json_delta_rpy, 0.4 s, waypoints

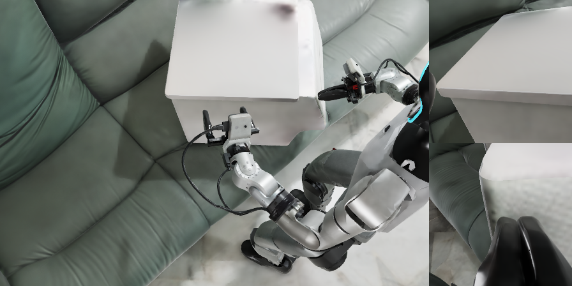R 249 -162 735, 66 73 -19, 67 -68 -30, 0. L 379 91 858, 81 -57 -17, -59 -78 -20, 77. Camera 47 502 1900, 26 -30 -92, -77 -64 -1

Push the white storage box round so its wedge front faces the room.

{"right": {"position": {"x": 11.2, "y": 41.8, "z": 6.5}, "rotation": {"roll": 2.4, "pitch": -2.6, "yaw": 1.8}}, "left": {"position": {"x": 0.0, "y": -0.2, "z": 0.1}, "grip": 1.00}}
